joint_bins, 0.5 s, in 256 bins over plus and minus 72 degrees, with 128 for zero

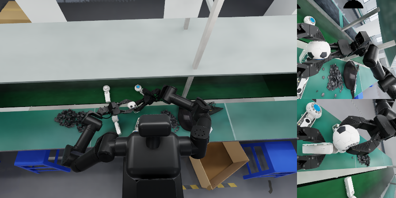R joints -56 -29 72 -91 -41 28 52, 380 128 110, -28 78 -56, 96 21 -18, 31. L joints 25 52 12 -129 22 10 -47, 368 147 196, 42 -82 -39, -90 -32 -28, 52. Camera -144 21 1290, 46 -1 -89, -2 -100 -1

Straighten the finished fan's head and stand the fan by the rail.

129 127 129 127 134 121 127 0 122 131 126 131 135 133 124 26
